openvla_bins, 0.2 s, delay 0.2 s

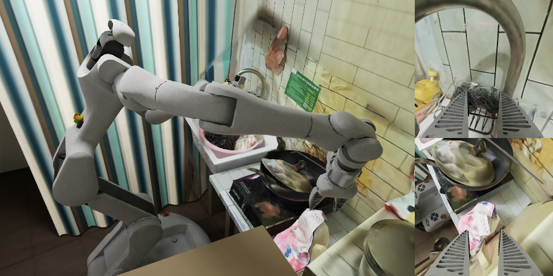R 369 220 946, 3 65 76, 99 7 -10, 65. L 261 -246 1706, 65 -3 76, 71 40 -58, 64. Base. Camera 1021, 0 -83 -56

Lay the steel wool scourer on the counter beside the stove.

128 128 128 128 128 128 141 130 127 132 128 128 128 135 128 128 128
